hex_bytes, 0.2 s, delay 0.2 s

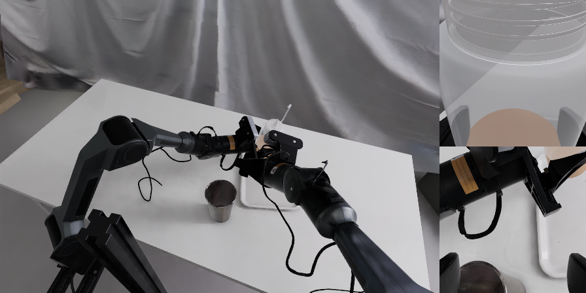R 94 524 396, -23 70 68, 92 38 -9, 73. L 156 611 569, 91 24 33, 26 27 -93, 62. Camera 748, 0 75 67, 100 0 0

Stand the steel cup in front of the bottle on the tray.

6DE7BF81C8748976DD4207D48048997E97F773AC77
